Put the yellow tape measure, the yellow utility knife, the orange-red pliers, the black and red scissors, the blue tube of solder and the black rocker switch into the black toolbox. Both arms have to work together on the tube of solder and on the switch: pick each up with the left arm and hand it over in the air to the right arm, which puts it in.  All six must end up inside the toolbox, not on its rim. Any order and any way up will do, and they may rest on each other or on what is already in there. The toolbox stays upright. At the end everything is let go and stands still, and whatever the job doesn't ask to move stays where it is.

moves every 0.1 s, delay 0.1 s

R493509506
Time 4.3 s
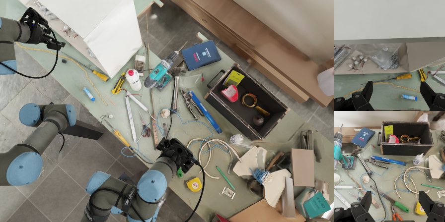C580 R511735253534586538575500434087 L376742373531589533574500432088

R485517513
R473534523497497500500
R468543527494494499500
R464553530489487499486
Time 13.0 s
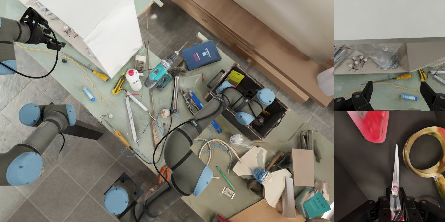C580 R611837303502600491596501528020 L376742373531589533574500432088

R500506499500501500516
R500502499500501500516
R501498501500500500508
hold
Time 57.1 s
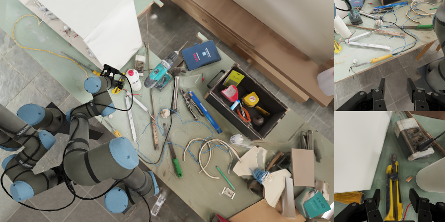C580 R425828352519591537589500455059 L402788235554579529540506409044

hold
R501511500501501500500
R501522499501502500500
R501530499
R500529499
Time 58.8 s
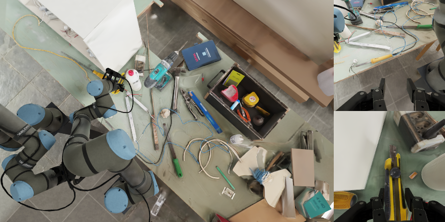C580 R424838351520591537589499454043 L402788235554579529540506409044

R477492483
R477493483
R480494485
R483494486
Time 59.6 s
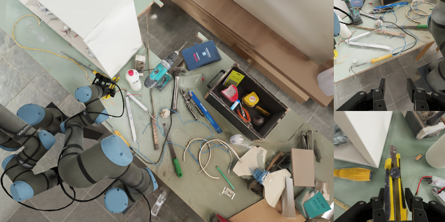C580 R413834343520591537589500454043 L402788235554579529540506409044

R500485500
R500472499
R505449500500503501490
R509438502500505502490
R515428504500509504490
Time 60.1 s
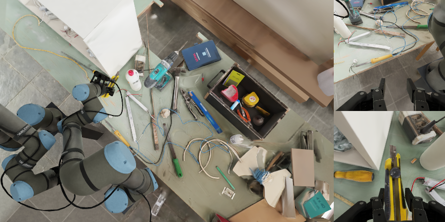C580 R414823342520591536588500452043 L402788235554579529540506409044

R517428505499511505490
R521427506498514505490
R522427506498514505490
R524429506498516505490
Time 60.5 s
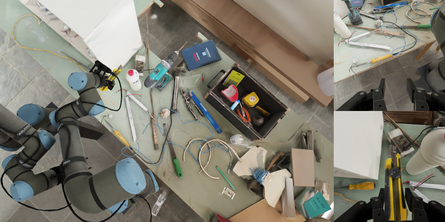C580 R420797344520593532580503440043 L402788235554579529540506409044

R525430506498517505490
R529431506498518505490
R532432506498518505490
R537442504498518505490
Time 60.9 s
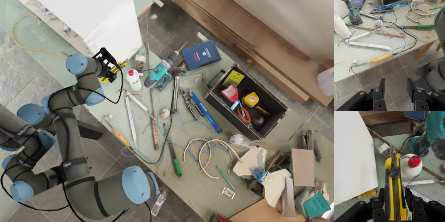C580 R430772346521595525565505424043 L402788235554579529540506409044

R540452503498518504490
R551476497497518504490
R558490493497519503490
R567505487497521503490
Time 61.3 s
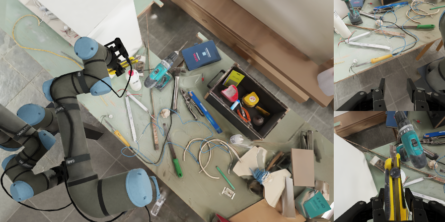C580 R446757347520596517546506411043 L402788235554579529540506409044

R569507484497522503490
R572510481497523503490
R571510480496523502490
R571509481496524501490
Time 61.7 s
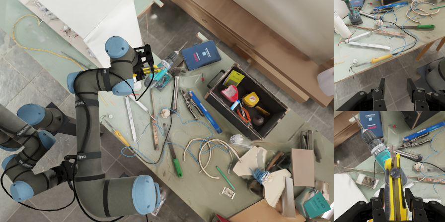C580 R472759340521598507520503402042 L402788235554579529540506409044

R571509480496524501490
R571510480497524501490
R571512479497524500490
R570513480497524499490
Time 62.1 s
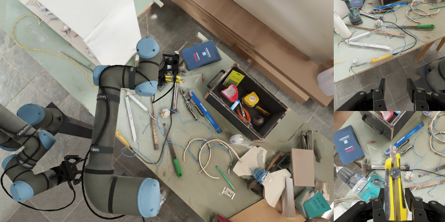C580 R498763333520598497489499401042 L402788235554579529540506409044

R570514480496524498490
R571514480496524498490
R571515480496523497490
R570516480497522497490
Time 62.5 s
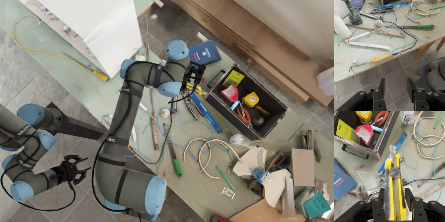C580 R523768326520597486460495409042 L402788235554579529540506409044

R570517480497522496490
R570517480497521496490
R570517480497521496490
R570518480497519496490
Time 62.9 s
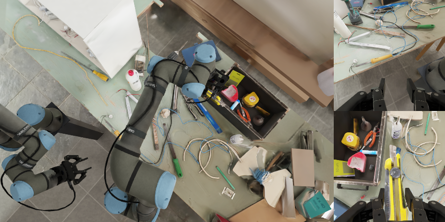C580 R549774318519595477437494423042 L402788235554579529540506409044

R570519479497519495490
R570519479497517495490
R569519479497517495490
R570520480497515496490
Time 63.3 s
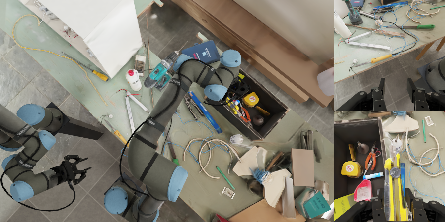C580 R574780311519593469420496440042 L402788235554579529540506409044

R569521480497514495490
R568524481498513496490
R565527481498512496490
R553537485499508498490
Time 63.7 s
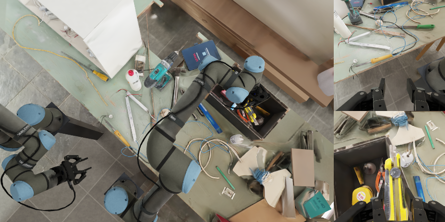C580 R599788303518591463411499455042 L402788235554579529540506409044

R540544488499504498490
R520555494
R510561496
R501561499
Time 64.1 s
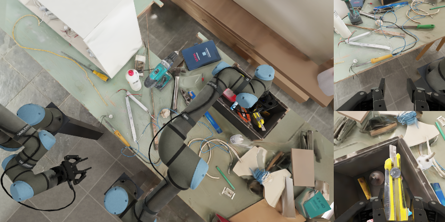C580 R612804300518590461408501460042 L402788235554579529540506409044

R501556500
R500547500
R500541500
R500528500
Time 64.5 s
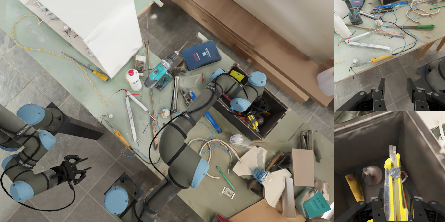C580 R612823299518590461408501460042 L402788235554579529540506409044

R500521499
R500510500500500500516
R500506500500500500516
R500502500500500500516
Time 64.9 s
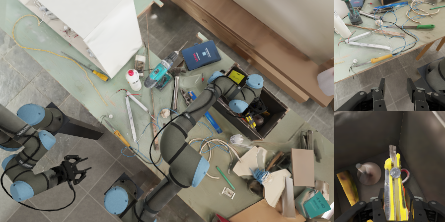C580 R612830299518590461408501460045 L402788235554579529540506409044

R500502500500500500510
hold
hold
hold
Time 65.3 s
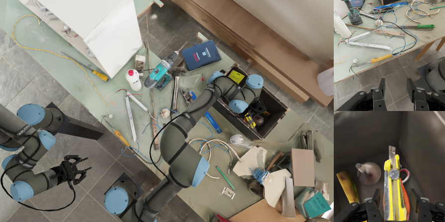C580 R612830299518590461408501460058 L402788235554579529540506409044

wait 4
R500487500
R500474500
R500450500
R501435501
R499426499
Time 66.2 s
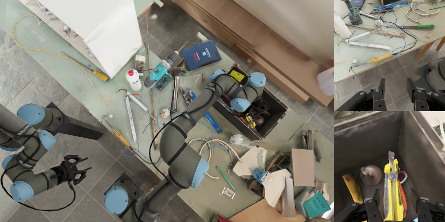C580 R612820299517590461408500460058 L402788235554579529540506409044

R497426498
R486433490
R477440483
R473459480
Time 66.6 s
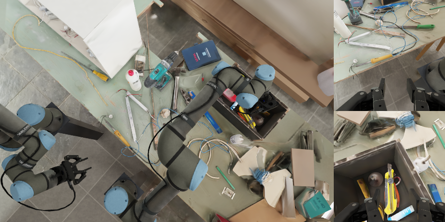C580 R609796297517590461408500460058 L402788235554579529540506409044

R477472483
R486487491
R494492496
R499497500
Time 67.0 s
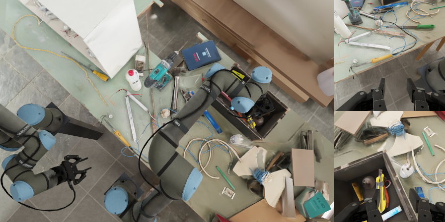C580 R602787292517590461408500460058 L402788235554579529540506409044

R500497500
R500497500
R500496501
hold
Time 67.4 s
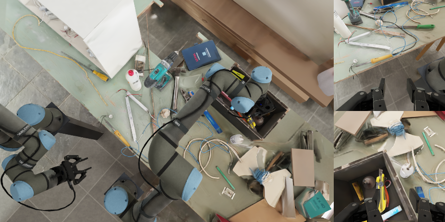C580 R602787292518590461408501460058 L402788235554579529540506409044

hold
hold
hold
hold
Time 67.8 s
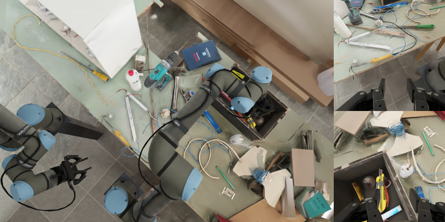C580 R602787292517590461408501460058 L402788235554579529540506409044

hold
hold
hold
hold
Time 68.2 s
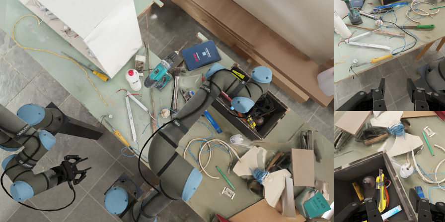C580 R602787292517590461408501460058 L402788235554579529540506409044

hold
hold
hold
hold
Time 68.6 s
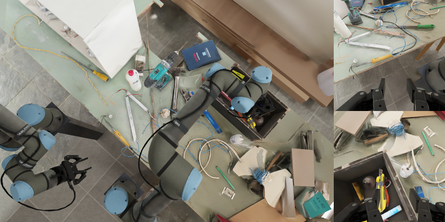C580 R602787292517590461408501460058 L402788235554579529540506409044

done
